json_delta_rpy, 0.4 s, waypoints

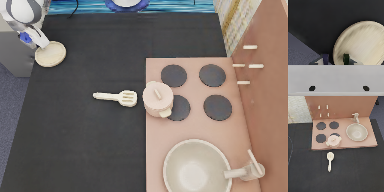R 298 -364 18, 15 17 -97, 61 76 23, 29. Camera 912 88 749, -45 -1 -89, 1 100 -1

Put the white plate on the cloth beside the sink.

{"arm": {"position": {"x": 2.6, "y": 0.8, "z": 17.8}, "rotation": {"roll": 0.2, "pitch": 0.4, "yaw": -0.2}, "grip": 0.00}}
